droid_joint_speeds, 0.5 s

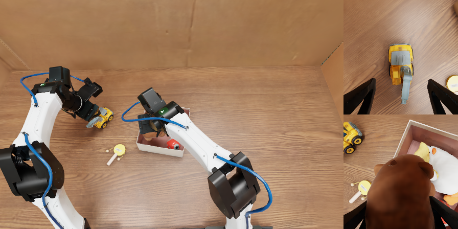R joints 36 114 95 -48 -2 25, 387 35 145, 30 27 -92, 23 -95 -20, 67. L joints 8 119 102 -58 14 44, 462 276 134, 27 -22 -94, -61 -79 1, 67. Camera 51 -33 903, 44 -1 -90, -2 -100 0

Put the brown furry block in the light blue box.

[0.01, 0.11, -0.31, 0.43, 0.01, 0.00, 0.34, 0.00, 0.00, 0.00, 0.00, 0.00, 0.00, 0.27]
